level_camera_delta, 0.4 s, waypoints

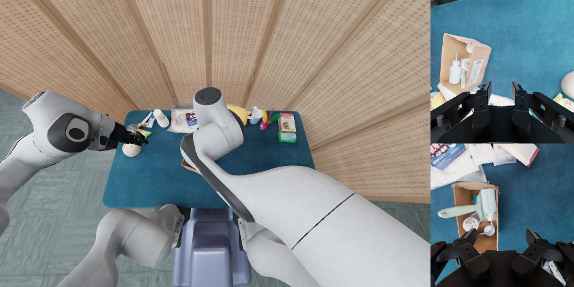R -7 583 227, 3 100 0, 94 -2 -34, 85. L -349 579 223, 34 94 1, -94 34 -2, 36. Camera 874, 1 93 36, 100 -1 0

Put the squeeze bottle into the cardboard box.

R501503492500499502499 L500500500500500500499
